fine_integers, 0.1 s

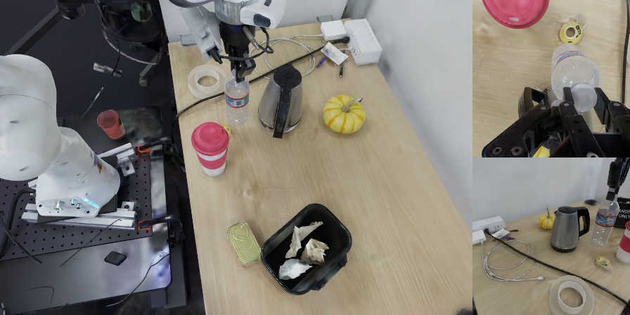R 427 115 268, 1 0 -100, -23 97 0, 28. Camera 332 -390 822, 8 45 -89, 98 -17 0
42710,11543,26836,-3583,31123,16,2835

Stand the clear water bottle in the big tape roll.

41043,20255,26830,-5481,30918,-54,0
